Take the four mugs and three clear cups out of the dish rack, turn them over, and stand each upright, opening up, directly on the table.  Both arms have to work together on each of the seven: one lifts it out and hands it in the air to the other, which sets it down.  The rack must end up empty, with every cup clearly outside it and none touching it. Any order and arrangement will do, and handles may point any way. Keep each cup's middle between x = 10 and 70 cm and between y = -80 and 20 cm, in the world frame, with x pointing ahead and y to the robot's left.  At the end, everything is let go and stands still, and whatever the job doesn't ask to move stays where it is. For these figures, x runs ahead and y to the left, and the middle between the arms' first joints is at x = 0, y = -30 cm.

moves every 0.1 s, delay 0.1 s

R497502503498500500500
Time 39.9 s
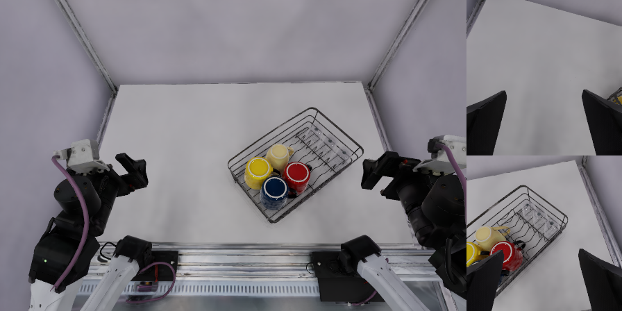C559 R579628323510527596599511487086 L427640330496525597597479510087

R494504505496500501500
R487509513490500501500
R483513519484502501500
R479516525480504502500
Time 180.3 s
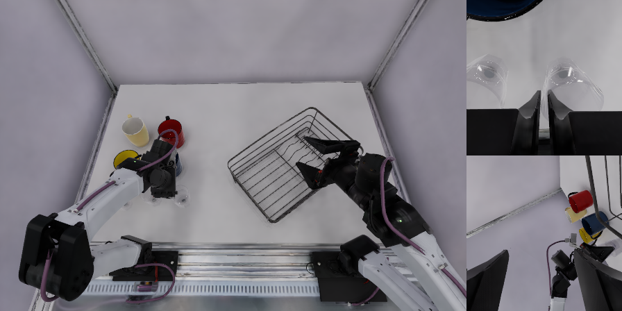C559 R539644342459531586485591460075 L442700333505595530600495500006

L500502495
L500502495
L499502495
L499502495
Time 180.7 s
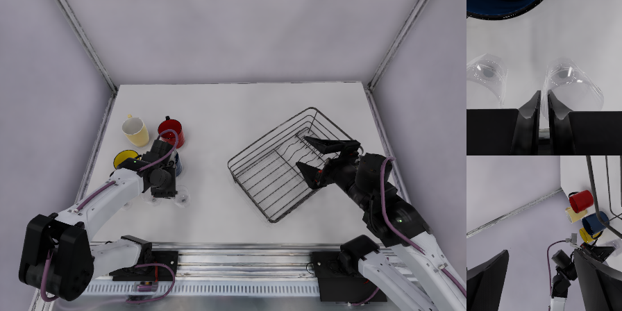C559 R539644342459531586485591461075 L442701333505595530600495501006

L499502495
L499502495
L499502495
L499502496
L500502496498500500531
L500501498499500500531
L500500499500500500527
L502495507504500499500
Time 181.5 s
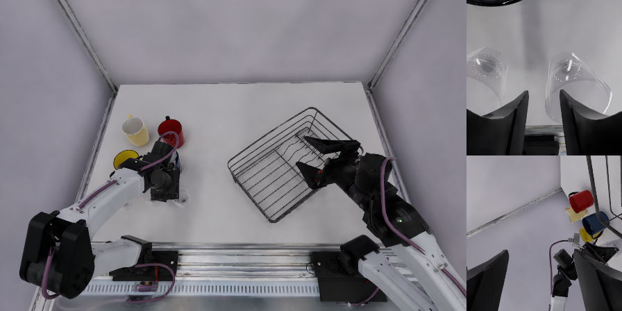C559 R539644342459531586485591461075 L441702331504597526600496501035

L503489511505500498500
L503485511505500498500
L503474512506500498500
L504463514507500498500
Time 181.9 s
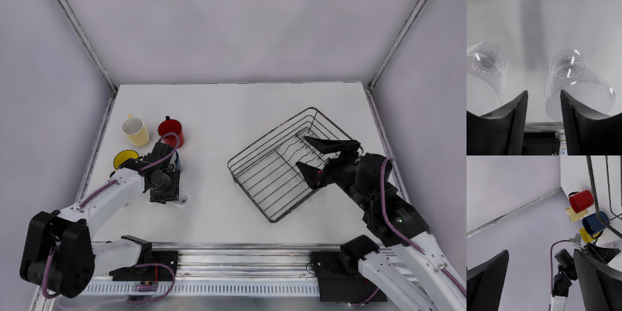C559 R539644342459531586485591461075 L441702329503597523600497501036

L505448517508500498500
L505439517509500497500
L504434513508500498500
L502434509507500498500
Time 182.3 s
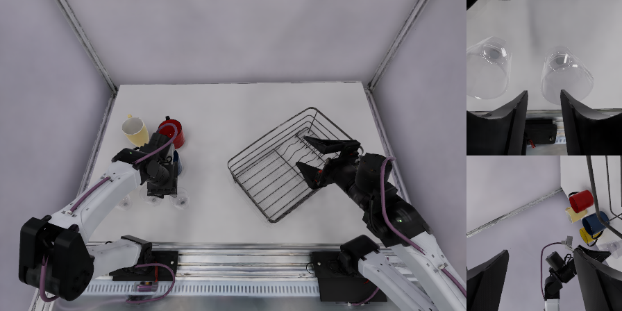C559 R539644342459531586485591461075 L441691331504597524600496501036

L501439505505500499500
L500445503505500499500
L500457501504500499500
L500467502504500499500
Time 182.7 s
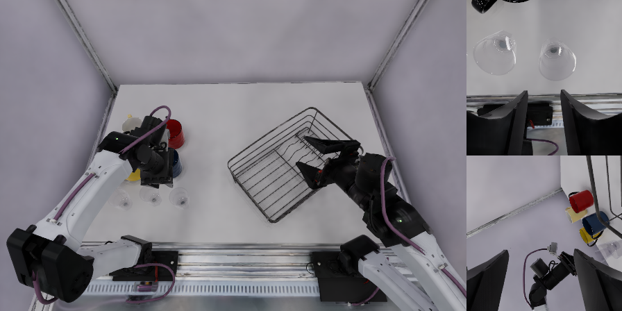C559 R539644342459531586485591461075 L442676333504596526600495501036

L500478503504500499500
L501484506505500499500
L502487508506500498500
L503487511507500498500
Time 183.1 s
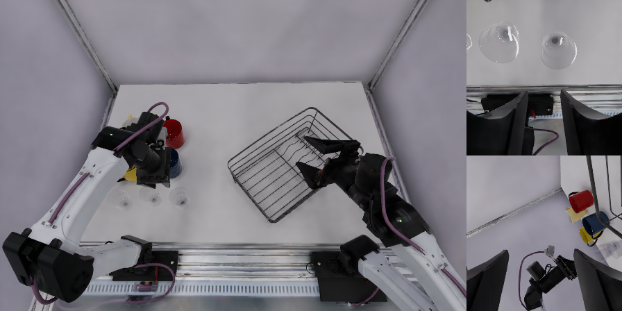C559 R539644342459531586485591461075 L441672330503597523600496502036

L503487512508500498500
L503487513508500498500
L503488512507500498500
L503491510506500498500
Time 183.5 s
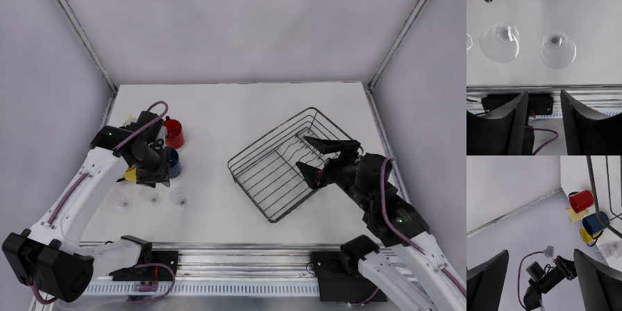C559 R539644342459531586485591461075 L441671331504597525600496501036

L502494507505500499500
L501497505504500499500
L501498503
L500498502
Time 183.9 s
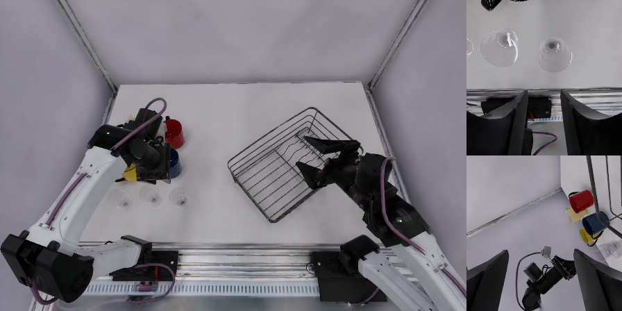C559 R539644342459531586485591461075 L442669333505596528600495501036

hold
hold
hold
hold
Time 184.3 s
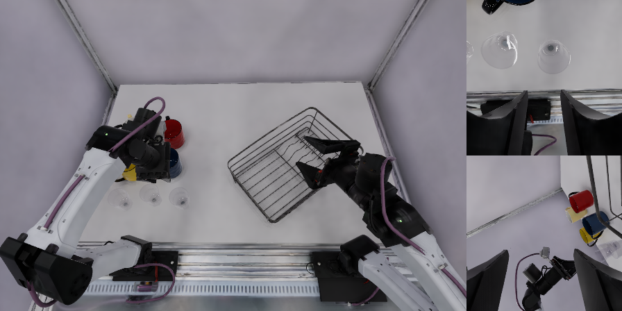C559 R539644342459531586485591461075 L442668333505595530600494501036

hold
hold
hold
hold
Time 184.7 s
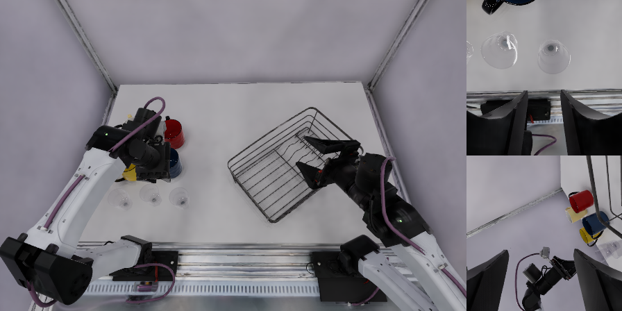C559 R539644342459531586485591461075 L442668333505595530600494501036

hold
hold
hold
hold
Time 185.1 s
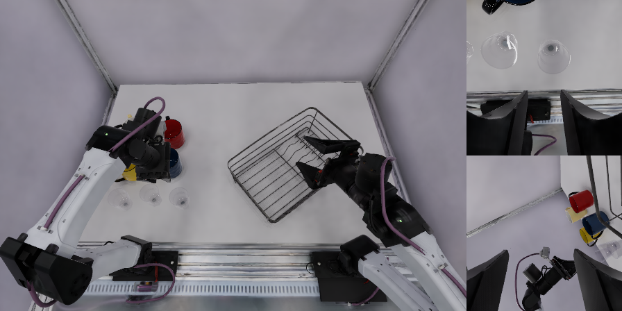C559 R539644342459531586485591461075 L442668333505595530600494501036

hold
hold
hold
hold
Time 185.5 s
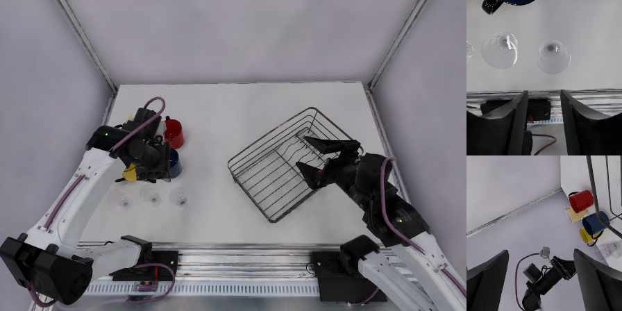C559 R539644342459531586485591461075 L442668333505595530600494501036

done
